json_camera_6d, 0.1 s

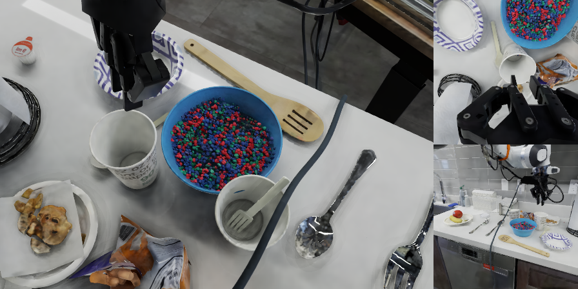R -102 -61 438, -17 55 82, 52 75 -40, 29. Camera 559, -1 -45 -89
{"arm": {"position": [-0.102, -0.061, 0.438], "rotation": [0.834, -0.358, 0.420, 0.524, 0.753, -0.399], "gripper": 0.029}}

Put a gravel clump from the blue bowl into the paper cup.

{"arm": {"position": [-0.103, -0.059, 0.439], "rotation": [0.834, -0.358, 0.421, 0.524, 0.754, -0.397], "gripper": 0.028}}
